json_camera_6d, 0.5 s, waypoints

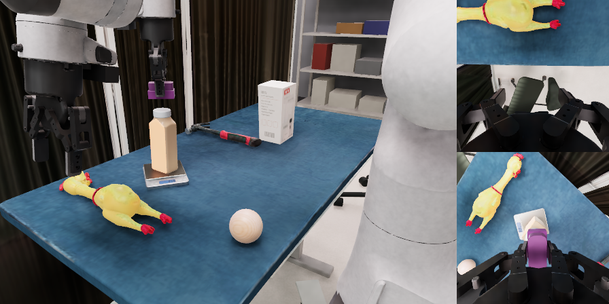R -163 -156 787, -1 93 38, -9 -37 92, 28. L -266 19 508, -10 97 24, 82 22 -52, 85. Camera 390, 0 -92 -38
{"right": {"position": [-0.163, -0.156, 0.787], "rotation": [-0.996, 0.025, -0.090, -0.093, -0.375, 0.922], "gripper": 0.028}, "left": {"position": [-0.266, 0.019, 0.508], "rotation": [0.557, -0.142, 0.818, 0.824, 0.215, -0.524], "gripper": 0.085}}

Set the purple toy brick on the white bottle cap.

{"right": {"position": [-0.168, -0.140, 0.788], "rotation": [-0.995, 0.041, -0.087, -0.096, -0.381, 0.920], "gripper": 0.000}, "left": {"position": [-0.267, 0.018, 0.508], "rotation": [0.556, -0.143, 0.819, 0.825, 0.216, -0.523], "gripper": 0.085}}
